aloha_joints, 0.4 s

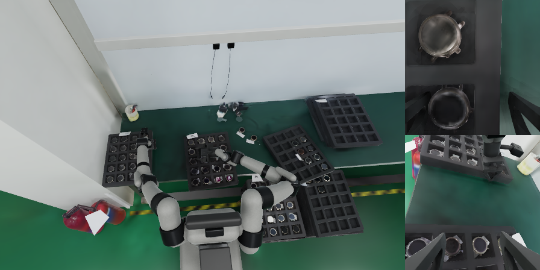R joints -37 52 -57 -117 17 4 -27, 427 34 167, 24 85 -46, 93 -6 37, 57. L joints -39 24 -12 -48 25 53 -12, 593 365 12, 42 2 -91, -1 -100 -3, 81. Camera -90 33 1316, 49 -3 -87, -9 -100 -1
[-0.676, 0.412, -0.215, -0.834, 0.431, 0.923, -0.216, 0.90, -0.653, 0.902, -0.995, -2.047, 0.296, 0.068, -0.474, 0.63]

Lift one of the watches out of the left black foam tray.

[-0.691, 0.429, -0.159, -0.794, 0.458, 0.941, -0.388, 0.89, -0.653, 0.902, -0.995, -2.047, 0.296, 0.068, -0.474, 0.64]
